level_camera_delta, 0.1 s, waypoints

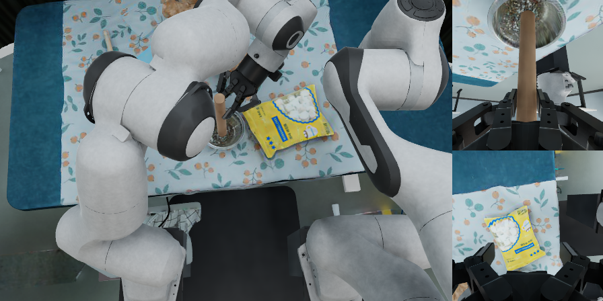R 276 813 383, -2 100 2, -1 2 -100, 85. L -18 942 405, -59 58 -57, 69 0 -72, 26. Camera 1126, -1 96 29, 100 1 0

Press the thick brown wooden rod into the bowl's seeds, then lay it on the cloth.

L501514502500500500474
